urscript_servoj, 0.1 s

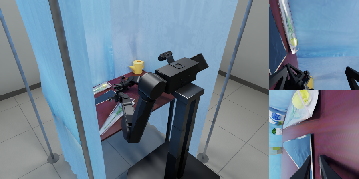R joints -45 2 35 -34 -83 4 40, 622 19 19, 44 75 -50, 2 -56 -83, 15. L joints 8 -14 -27 96 106 5 24, 494 134 130, 100 -6 2, -2 0 100, 99. Camera -641 853 1045, 64 -52 -56, -63 -77 0
servoj([-0.7839, 0.0269, 0.6066, -0.5906, -1.4486, 0.0673, 0.7064]) # right
rq_move(216) # right
servoj([0.1332, -0.2488, -0.4775, 1.6828, 1.8436, 0.0911, 0.4195]) # left
rq_move(2) # left

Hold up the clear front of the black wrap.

servoj([-0.7890, 0.0043, 0.6188, -0.5567, -1.4388, 0.0847, 0.6976]) # right
rq_move(215) # right
